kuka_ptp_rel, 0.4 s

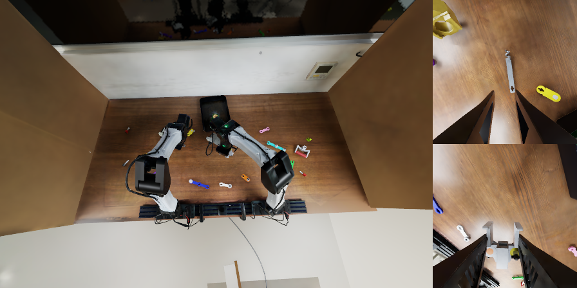R joints 36 113 92 -69 0 -23, 300 -22 116, 0 0 -100, 87 -49 0, 46. L joints -10 106 75 -52 -22 -77, 367 251 90, 15 36 -92, 93 -37 1, 33. Camera 28 26 910, 37 0 -93, -4 -100 -1

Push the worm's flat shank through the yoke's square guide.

R: GRIP(0.3)
L: PTP_REL {A1 1.21, A2 4.33, A3 3.29, A4 -1.20, A5 1.82, A6 -1.66}
L: GRIP(32.4)
